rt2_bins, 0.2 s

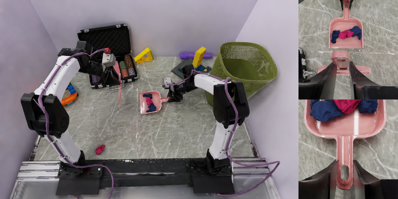R 366 -130 53, 0 74 -68, 100 4 5, 26. L 360 129 235, 3 -90 -43, -100 -3 0, 22. Camera -124 7 858, 52 -3 -86, -2 -100 2

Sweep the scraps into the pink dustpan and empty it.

0 128 128 128 128 128 128 255 128 128 127 127 128 127 255
